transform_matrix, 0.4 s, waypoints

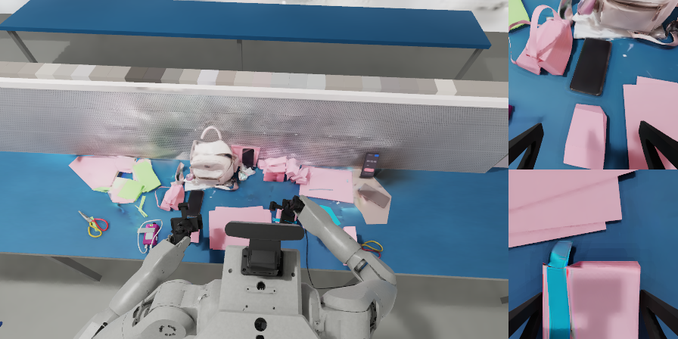R 532 -125 27, 14 26 -95, 98 -17 10, 89. L 431 331 172, 71 11 -70, 16 -99 0, 89. Camera -94 18 1376, 56 1 -83, 4 -100 1
right matrix: 0.134 0.981 0.138 0.532 0.950 -0.167 0.264 -0.125 0.282 0.096 -0.955 0.027; gripper: 0.089
left matrix: 0.691 0.161 0.705 0.431 0.115 -0.987 0.112 0.331 0.714 0.004 -0.700 0.172; gripper: 0.089

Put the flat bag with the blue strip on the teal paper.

right matrix: 0.160 0.985 0.058 0.537 0.946 -0.170 0.276 -0.127 0.282 0.010 -0.959 0.023; gripper: 0.090
left matrix: 0.690 0.161 0.706 0.431 0.116 -0.987 0.112 0.331 0.714 0.004 -0.700 0.172; gripper: 0.090
